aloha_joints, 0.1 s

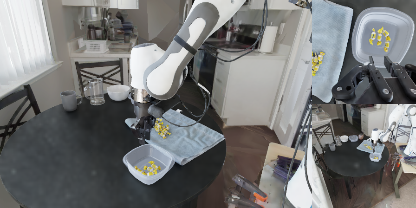R joints -1 20 10 -130 -7 150 13, 530 80 120, 0 -2 -100, -4 100 -2, 30. Camera 152 589 550, 50 -76 -41, -83 -55 2
[-0.025, 0.348, 0.172, -2.268, -0.130, 2.617, 0.231, 0.35]

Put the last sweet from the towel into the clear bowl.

[-0.150, 0.434, 0.154, -2.135, -0.108, 2.571, 0.054, 0.34]
